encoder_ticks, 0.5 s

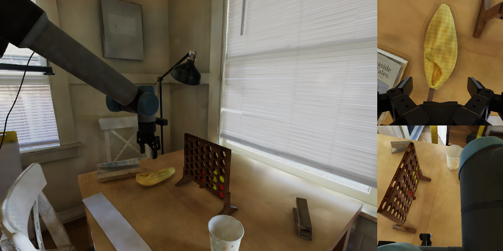R joints -178 -62 97 -124 -90 0, 616 151 146, 0 0 -100, 3 -100 0, 85. Camera 197 -523 466, 69 69 -23, 71 -70 1
19,1341,3149,633,1023,2048,85

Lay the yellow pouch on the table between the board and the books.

done
